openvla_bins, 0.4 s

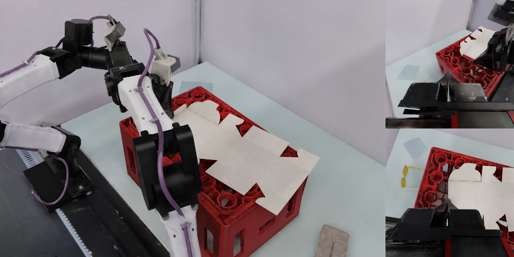R -59 -41 934, 56 2 83, 77 35 -54, 1. L -139 -150 991, 99 12 8, -2 65 -76, 0. Camera 817, 1 -76 -65

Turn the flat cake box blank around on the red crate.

100 136 103 132 100 102 0 128 128 128 128 127 128 0
